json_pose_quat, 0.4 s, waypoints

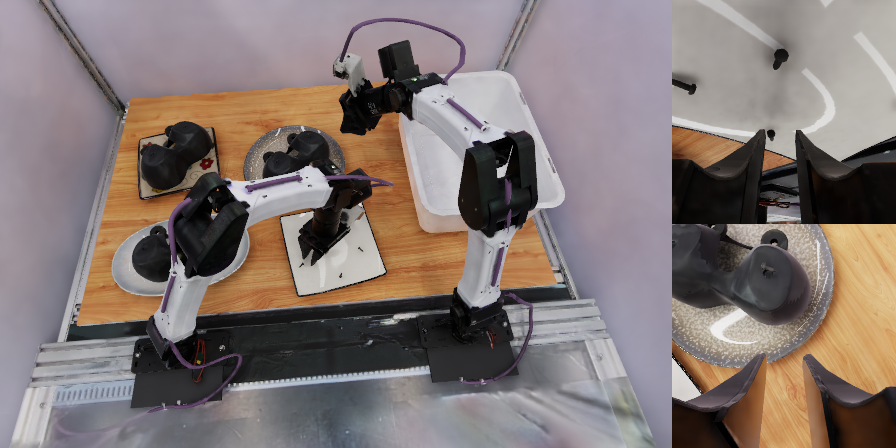R 460 -89 175, 40 70 -59, 86 -50 -1, 30. L 187 17 34, -7 12 -99, -72 -69 -3, 20. Camera -166 -18 847, 47 -3 -88, -8 -100 -1
{"right": {"position": [0.460, -0.089, 0.175], "rotation": [0.231, -0.773, -0.442, -0.393], "gripper": 0.030}, "left": {"position": [0.187, 0.017, 0.034], "rotation": [0.043, -0.918, 0.391, 0.058], "gripper": 0.020}}

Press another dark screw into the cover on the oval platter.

{"right": {"position": [0.459, -0.089, 0.175], "rotation": [0.232, -0.775, -0.440, -0.390]}, "left": {"position": [0.185, 0.027, 0.027], "rotation": [0.057, -0.918, 0.382, 0.084], "gripper": 0.021}}
